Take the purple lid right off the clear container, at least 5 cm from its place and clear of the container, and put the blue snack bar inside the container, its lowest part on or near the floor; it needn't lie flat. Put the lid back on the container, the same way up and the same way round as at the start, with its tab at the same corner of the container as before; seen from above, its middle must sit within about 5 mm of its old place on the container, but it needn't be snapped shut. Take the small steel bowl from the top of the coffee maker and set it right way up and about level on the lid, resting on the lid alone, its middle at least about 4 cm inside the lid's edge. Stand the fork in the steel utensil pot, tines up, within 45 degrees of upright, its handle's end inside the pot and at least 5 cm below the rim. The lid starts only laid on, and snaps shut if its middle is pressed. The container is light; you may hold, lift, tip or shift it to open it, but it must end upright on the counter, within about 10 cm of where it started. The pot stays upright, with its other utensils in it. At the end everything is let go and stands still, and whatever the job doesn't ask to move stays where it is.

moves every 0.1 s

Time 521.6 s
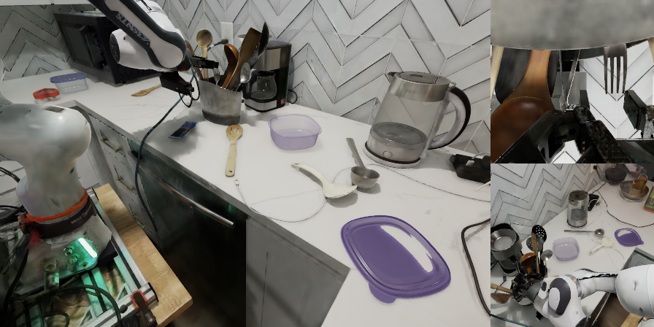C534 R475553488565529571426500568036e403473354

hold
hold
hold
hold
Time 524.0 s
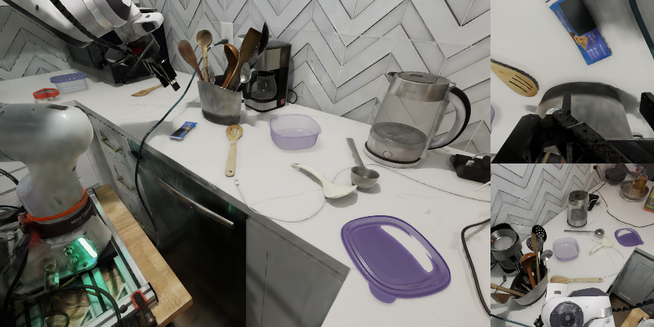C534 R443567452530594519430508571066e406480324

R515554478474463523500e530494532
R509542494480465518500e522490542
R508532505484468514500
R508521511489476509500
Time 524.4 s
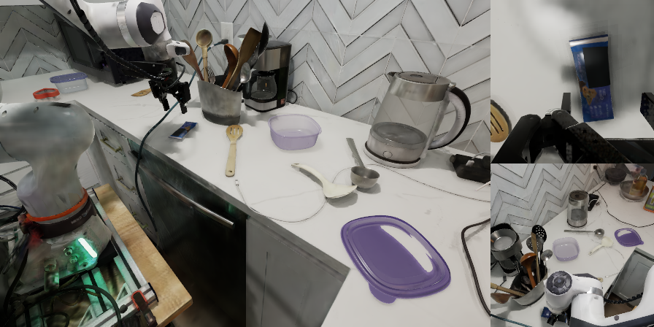C534 R444583445505600505409502541066e414480330

R508513513492482507500
R509503513495489503500
R510496512498494502500
R510492511
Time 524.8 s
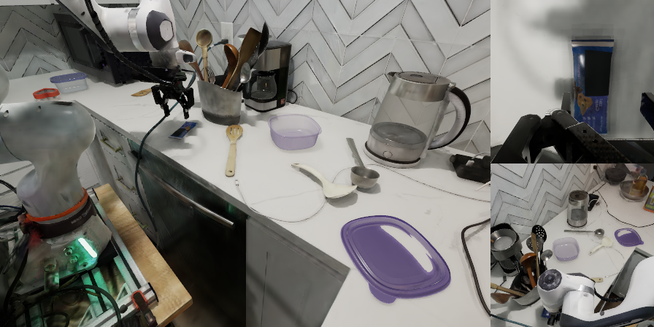C534 R444588446500600499404500529066e416478338

R509490509
R509490508
R508490509
R507491508
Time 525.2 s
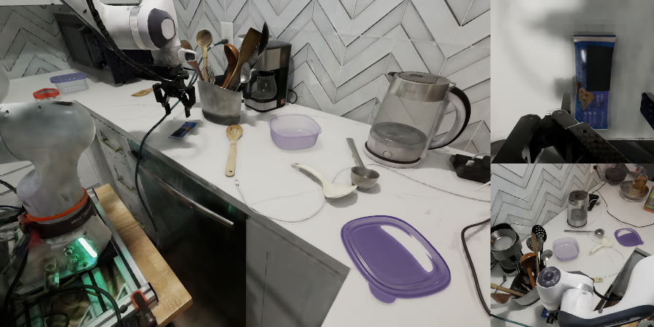C534 R445586447499600500404499529066e416478338

R505494505
R503498503
hold
hold
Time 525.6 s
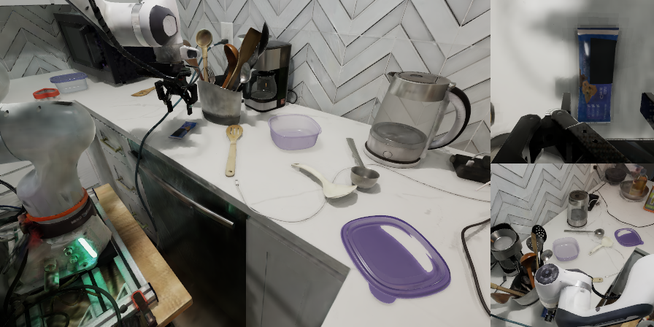C534 R447585449500600500404500529066e416477340

hold
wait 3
R499508499
R500517498
R500526497
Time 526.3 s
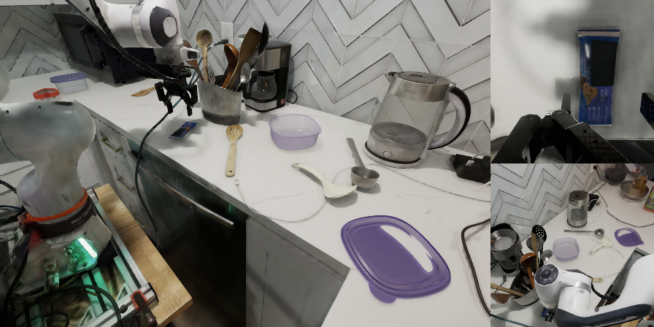C534 R447587448500600499404500529066e415477341

R500532498
R499532500
R499527501
R499523502
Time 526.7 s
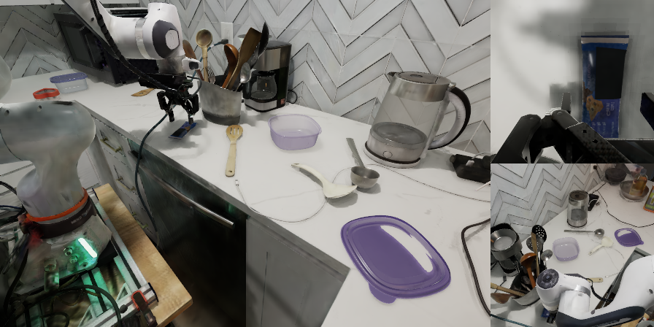C534 R447594447499600497404500529066e415476345

R499519502
R499517502
R498516502
R498516502
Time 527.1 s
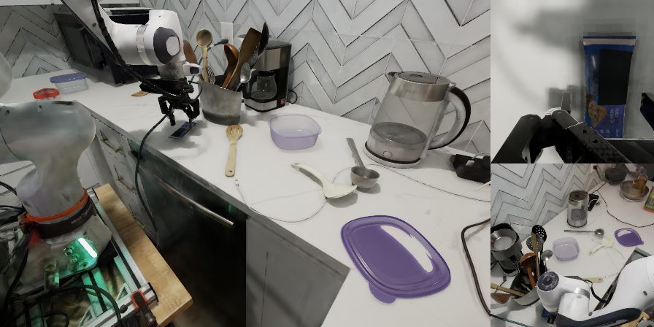C534 R447598447500600497404501529066e415476347

R498516503
R498515502
R498512502
R498509502
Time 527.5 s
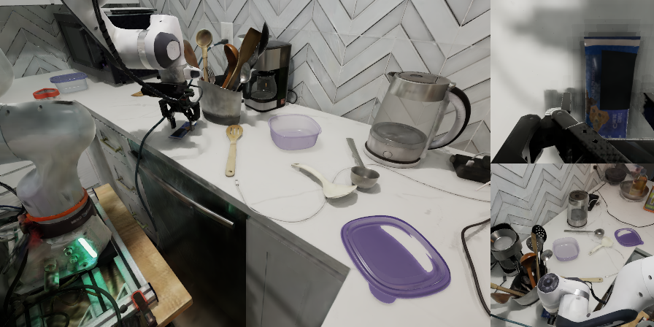C534 R447600447500600497404501529066e415475349

R497507502
R497506502503499500500
R497505501
R498503500
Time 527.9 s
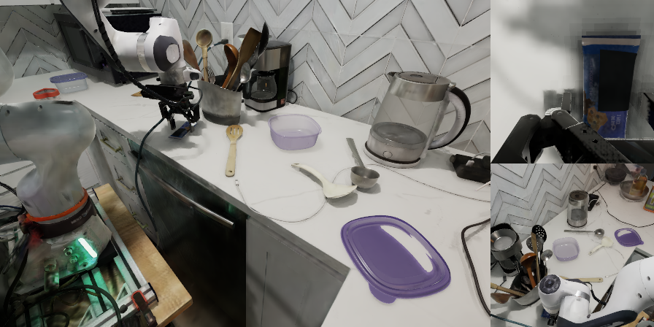C534 R446602448500600499404500529066e415475350

hold
hold
hold
hold
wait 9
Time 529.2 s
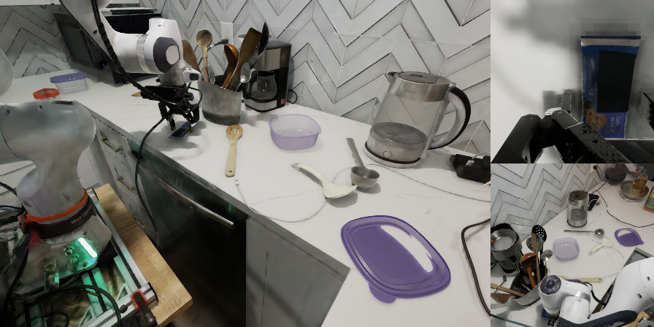C534 R446602448500600500404500528066e415475350

hold
hold
hold
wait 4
R500500500500500500460
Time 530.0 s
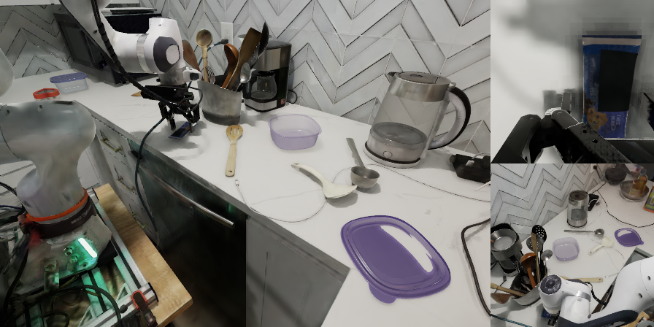C534 R447602448500600500404500528066e415475349

R500500500500500500460
R500500500500500500460
R500500500500500500460
R500500500500500500460
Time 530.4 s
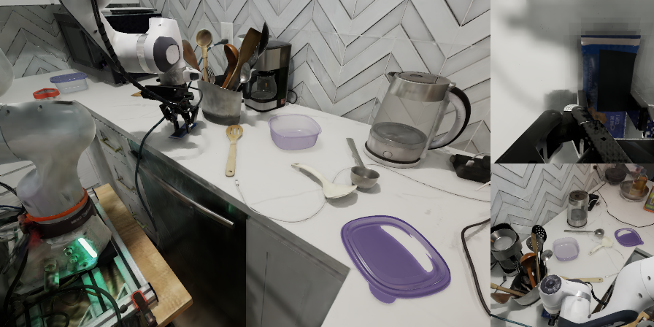C534 R447602448500600500404500528039e415475349

R500500500500500500462
R500500500500500500462
R500500500499500500462
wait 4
R500490500500503500490
R500480500501505500490
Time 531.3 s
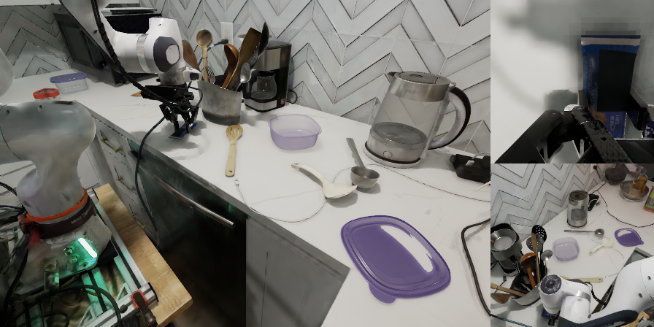C534 R447602448500600500404500528038e415476349

R500458500502511501490
R501438499503515501490
R508429495505519501490
R514427490506521502490
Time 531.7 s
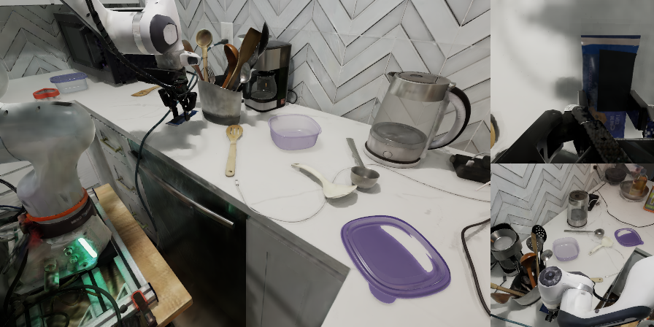C534 R448587448500600502409499541038e414477339

R527441479506523502490
R537455472505523503490e490510459
R553473463505524503490e488508469
R565485458505525503490
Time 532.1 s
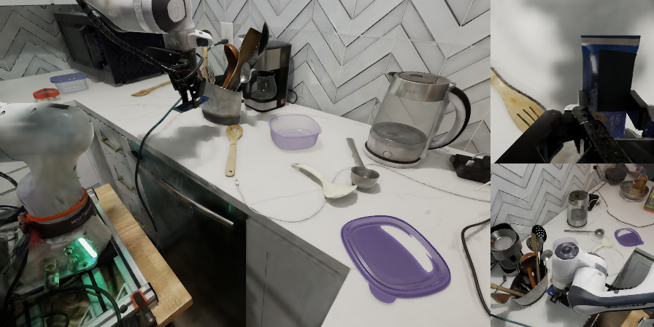C534 R461574439499600509420494560038e412480327

R575491460504526504490
R583494465505527505490
R589491477505526506490
R594489487505525506490
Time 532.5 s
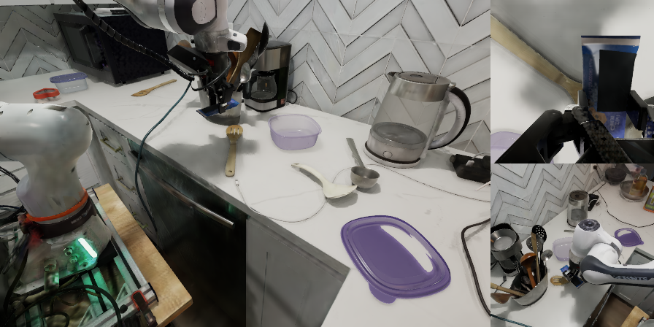C534 R485571426497599515439486578038e412481325

R599489500504524505490e517482573
R603489509502523504490e518480599
R589496515500520503490
R580492518498517499490
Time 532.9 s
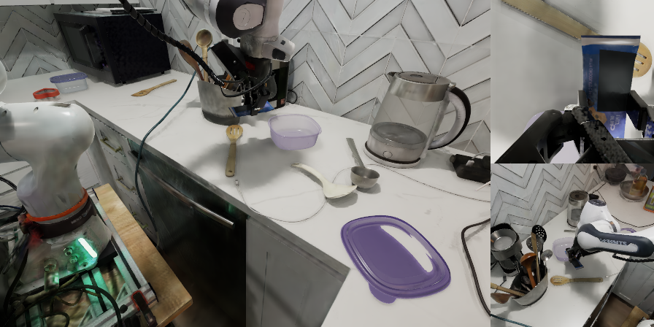C534 R509572424490597524461474588038e419479339

R557488517496511495490
R556481518497511494490
R549483515499510496490
R556491517502513500490
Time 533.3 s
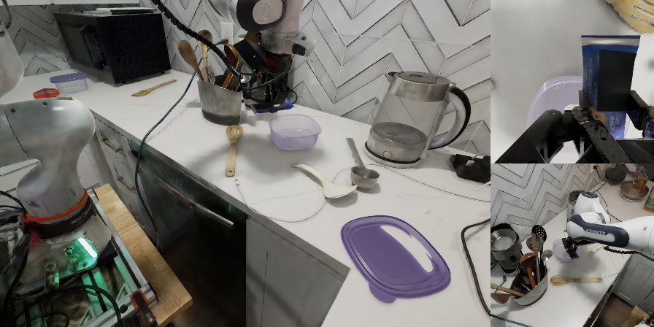C534 R524570426496598521469479593038e425479353

R562499518503514503490
R556509520505514505490
R549517521506512506490
R534519518505509504490
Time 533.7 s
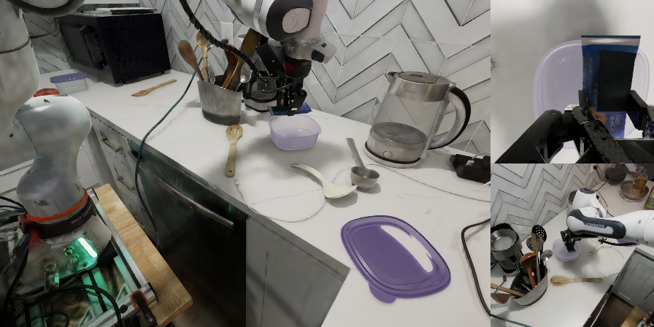C534 R537575428496597523481477595038e438486351

R523515515503506502490
R515502513502504500490
R513492511501503498490
R512486510501502497490
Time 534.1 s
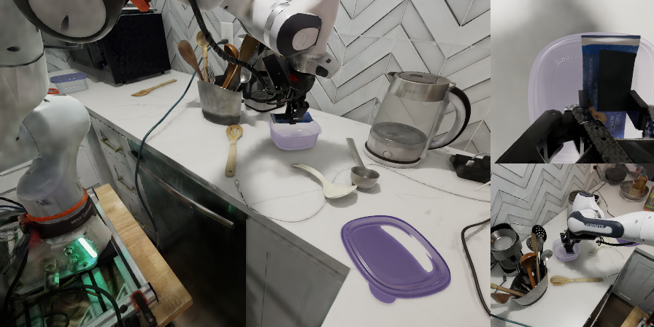C534 R539581430492597525484474595038e445491349

R512484508501502497490
R512485508501502497490
R511486507501502497490
R509488507500502497490
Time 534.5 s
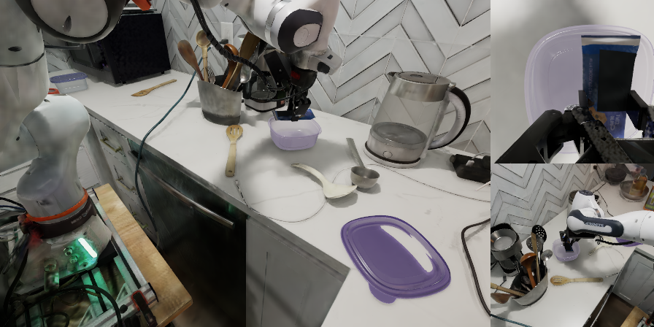C534 R541579431494596526485474595038e445491350

R506492504
R503496502
hold
R500501498
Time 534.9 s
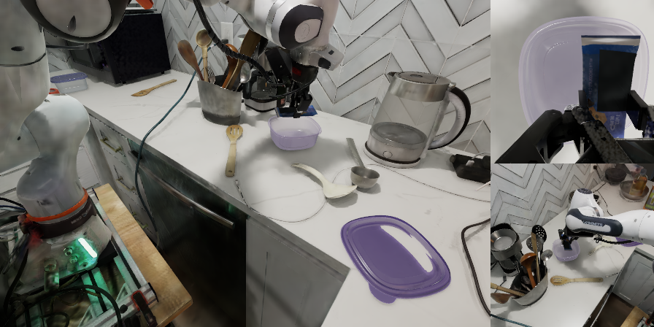C534 R542577432496597526486474596038e445491350

R499501498
R499500498
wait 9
R498501499
R498501499
R498501499
hold
hold
hold
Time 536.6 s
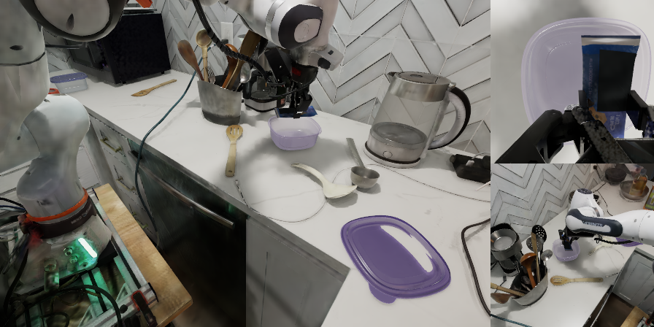C534 R542578432496597525486475596038e445491351

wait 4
R501509502
R502518503
R503530504
R506538505
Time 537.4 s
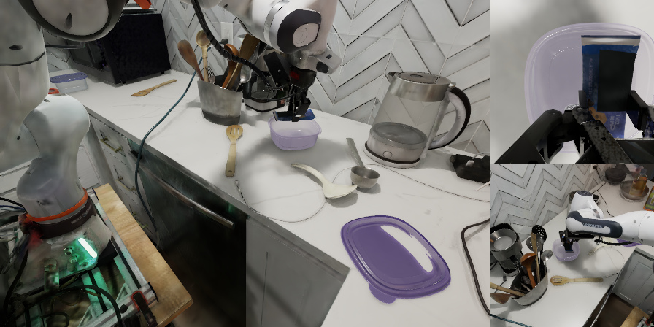C534 R541581431495597524485476596038e445491350

R508538507
R508536509
R508531509
R508526509
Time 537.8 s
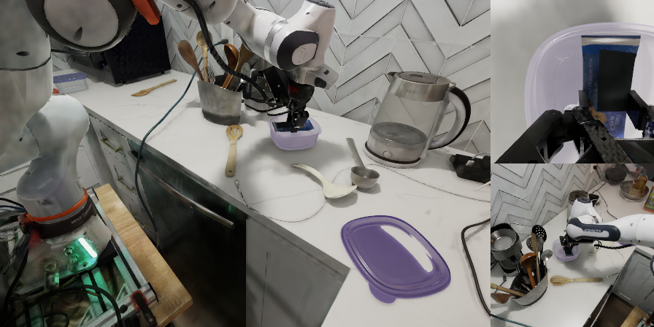C534 R541590431495597524485476596038e448494350

R508522508
R508519508
R507518508
R507515508
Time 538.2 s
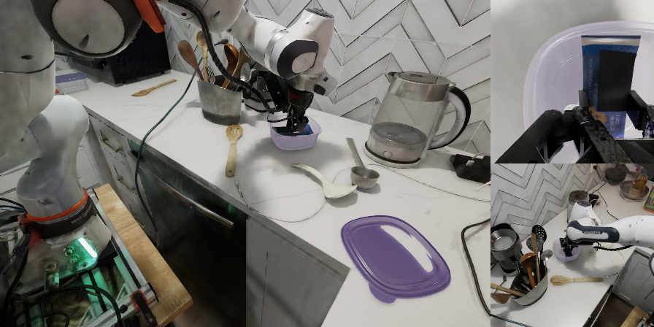C534 R541594431495597524485476596038e449495349

R507515507
R507515507
R507516507
R507514507502501499514
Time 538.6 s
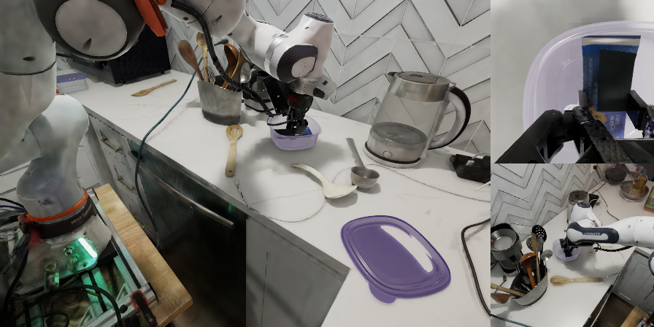C534 R541596431495597524485475596038e450496349

R507512508502501499514
R507509507501501499514
R507508507501501499508
R507507507
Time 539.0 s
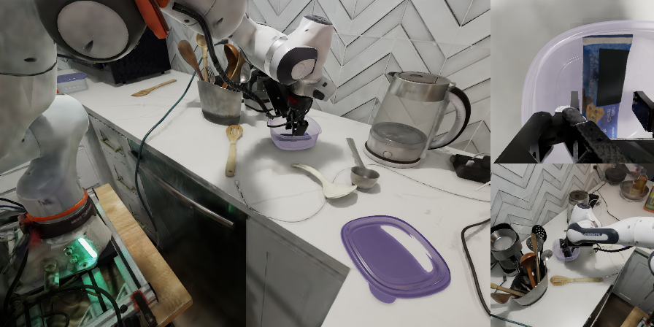C534 R541597431495597524484475596052e451497349

R507507507
R506507506
R505505505
R505502503
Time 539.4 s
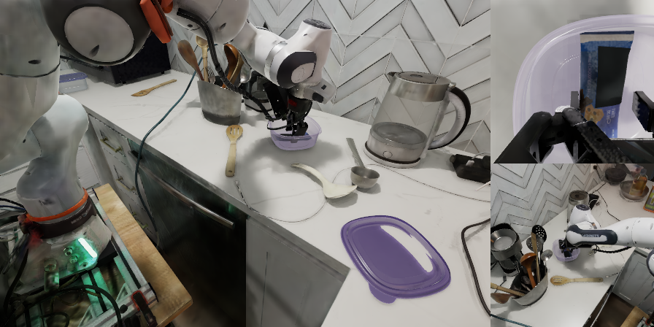C534 R542599433496597525485475596052e452498350

R504499502
R503498501
R501498500
hold
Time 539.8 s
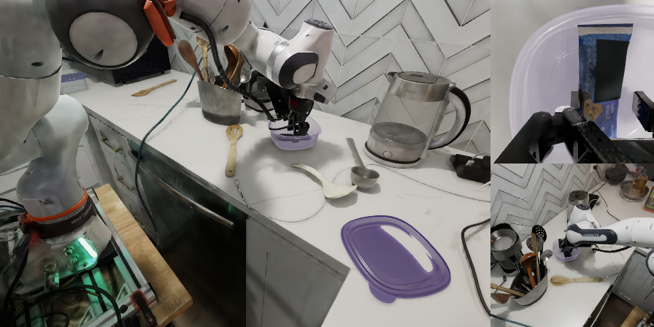C534 R543599433496597526485474595052e452498350

hold
R498499499
R498499499
R498499499
R498499499
R498499499
R498499499
R498499498
R498499498
R498499498
R498499498
R499499499
hold
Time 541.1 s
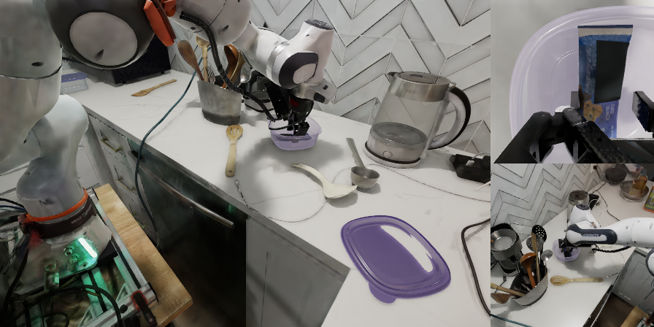C534 R543599433496597525485474596052e452498350

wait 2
R500489499
R500479499
R500461499
R499447499
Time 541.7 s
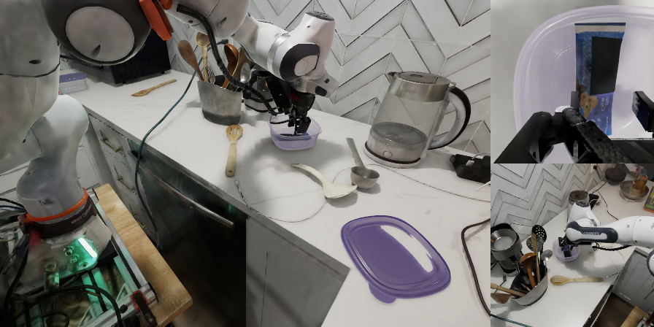C534 R544593433496597524485476596052e451497350

R501446493
R503450486
R509465471500500501500
R514478459
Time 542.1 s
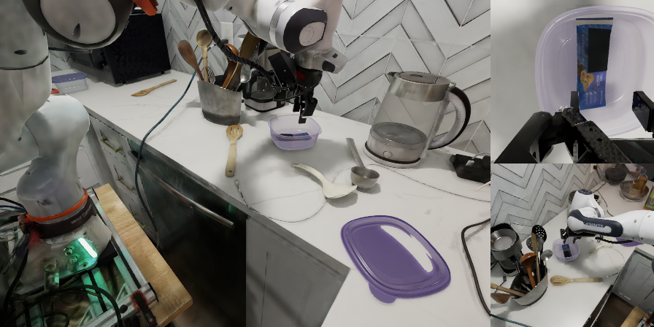C534 R546579427498598522486478597052e446493349

R522489442499499501500
R527495430499498501500
R532497420499498501500e507512472
R535499416498498500500e510516471
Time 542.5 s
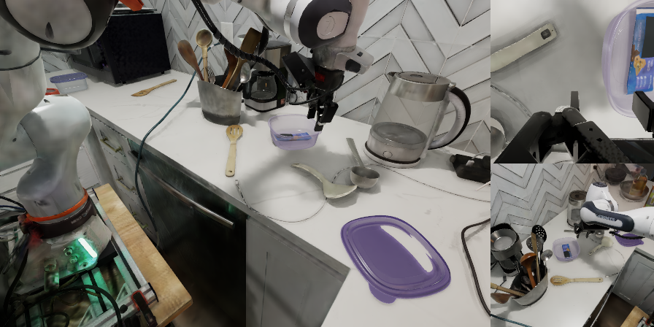C534 R553576404498598517487483598052e445493344

R536501415498498500500
R536503418499497500500
R534505418499497500500
R533505417498497500500
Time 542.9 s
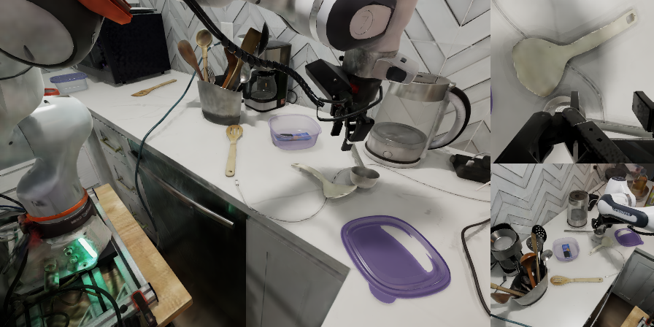C534 R560575380498599513487487598052e446495337

R531506416498497500500
R529506415498497499500
R527507414498497499500
R525508413498497499500e515530474
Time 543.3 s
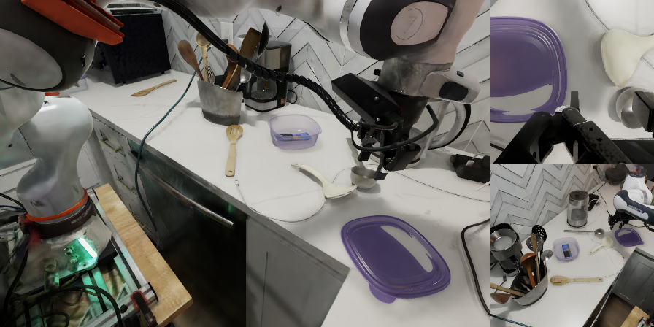C534 R568575348498600506487494599052e448500330

R523510413498497499500e516533474
R522513413499497499500
R521516420500497499484
R519518425500497499484
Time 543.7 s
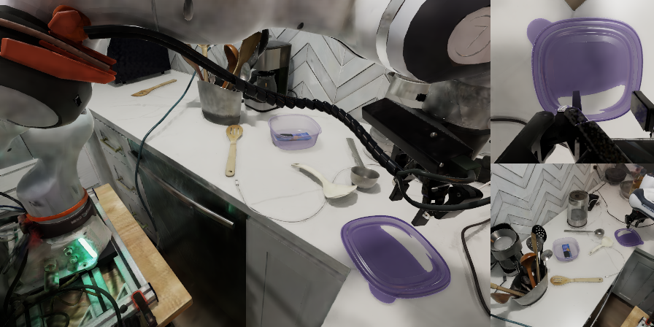C534 R571577321498600501487498599045e451507323

R517519439499497499487
R515518450499497499500
R513515465500497499500
R512512475500497499500
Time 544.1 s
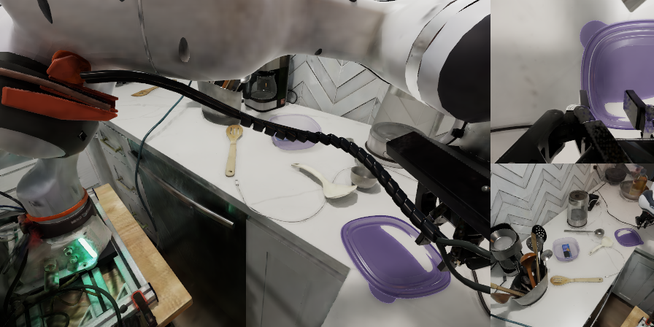C534 R572581305498600500487500599036e453513320

R511509487500497499500
R510507496500497499500
R509505501501497499500
R508505502501497499500
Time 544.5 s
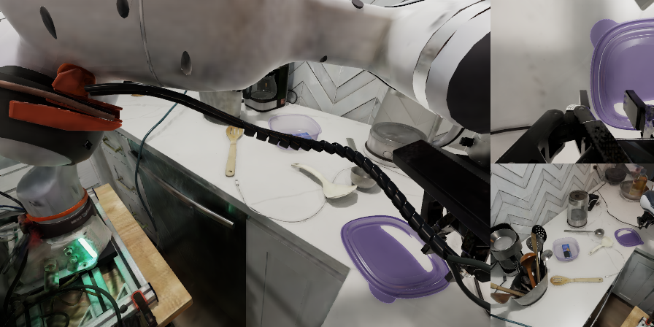C534 R573582302499600499487500599036e454515319

R508505501501497499500
R507505500501497499500
R506505500
R505504500
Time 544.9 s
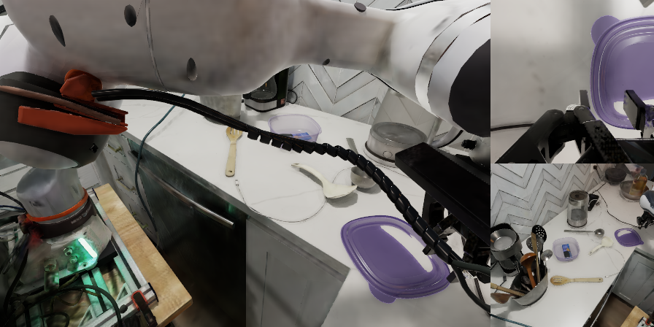C534 R574583302499600500485500599036e455516320

R504502500
R502500500
hold
hold
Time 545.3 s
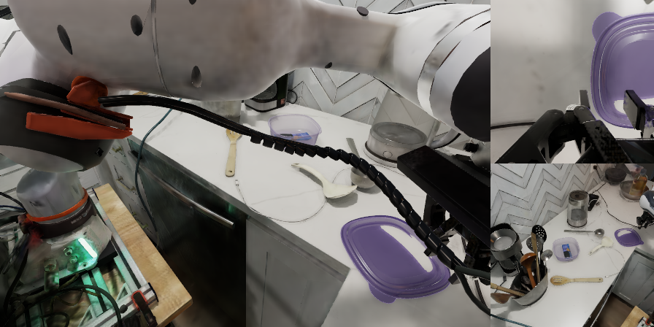C534 R575583302499600500485499599036e456517320

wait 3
R500509501
R500518501
R500529501
R501535500
R501535500
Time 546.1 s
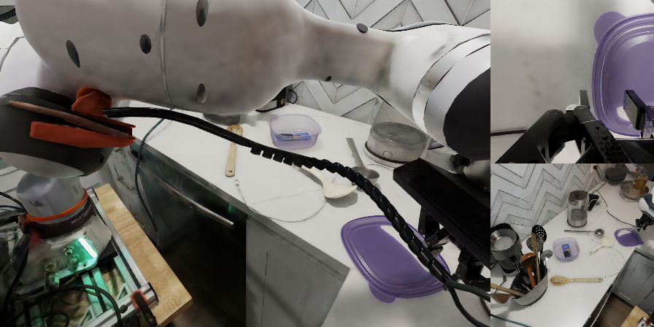C534 R575589302498600501484499599036e456518319

R501528500
R500522500
R500518500
R500515499499502499500
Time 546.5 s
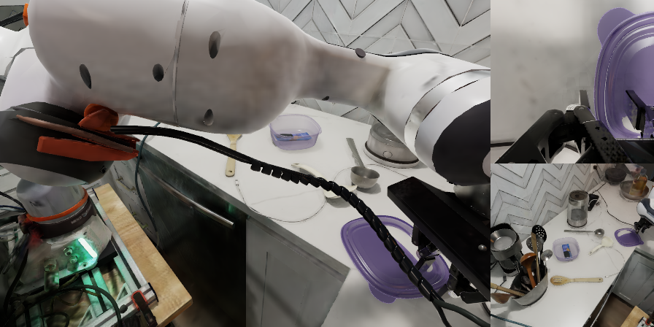C534 R575596302498600501483499599036e457520318

R499515499499503499500
R500512499499503498500
R500512500499502498500
R499512500
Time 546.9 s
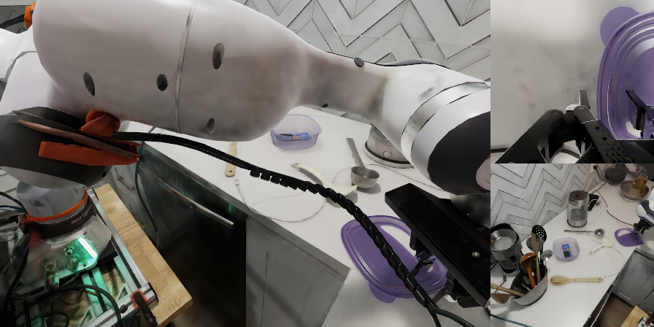C534 R575598302498600501484499599036e457521318

R499513500
R499511500
R499509500
R499507500
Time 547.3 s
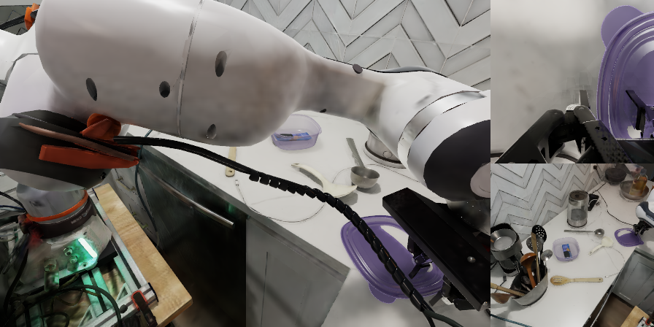C534 R575600302498600501483499599036e457521318

R499505500
R499505499
R499504499
R498504500
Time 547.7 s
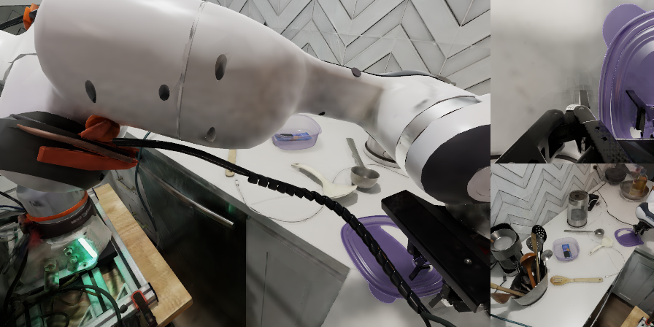C534 R576601302499600500485500599036e456521317

R498501501
R498499501
R498497502
R498497502
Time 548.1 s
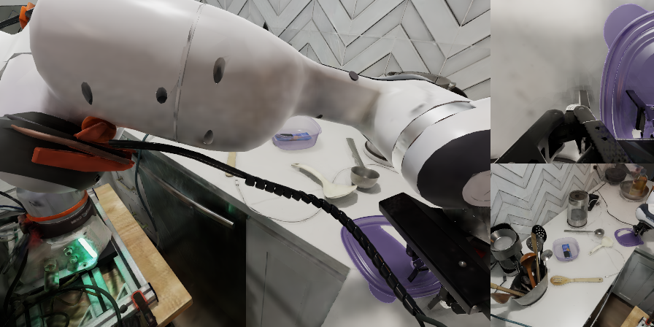C534 R576602302500600500485500599036e456521317

R499497501
R499497500
hold
hold
